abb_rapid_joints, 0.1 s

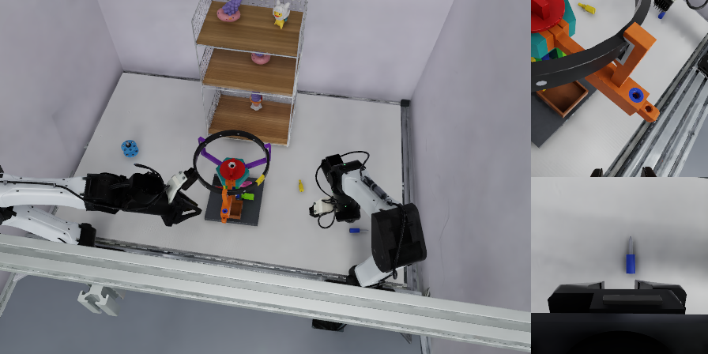R joints 25 81 53 -63 17 -73, 219 -349 88, 10 -27 -96, -99 -15 -6, 34. L joints -77 62 51 -27 -8 -31, 104 76 218, 32 -71 -62, -74 -60 30, 22. Camera -390 -180 1202, 53 7 -84, 15 -99 1
T_ROB_R: MoveAbsJ [25.3,81.3,53.4,-63.0,16.5,-72.7], vmax, fine, tool0;
T_ROB_R: g_MoveTo 34.3;
T_ROB_L: MoveAbsJ [-76.7,61.8,50.7,-27.2,-7.7,-30.9], vmax, fine, tool0;
T_ROB_L: g_MoveTo 21.9;

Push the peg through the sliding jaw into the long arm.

T_ROB_R: MoveAbsJ [23.2,82.6,49.6,-58.7,14.7,-75.0], vmax, fine, tool0;
T_ROB_R: g_MoveTo 34.7;
T_ROB_L: MoveAbsJ [-77.5,62.6,50.9,-26.0,-6.1,-30.3], vmax, fine, tool0;
T_ROB_L: g_MoveTo 22.3;
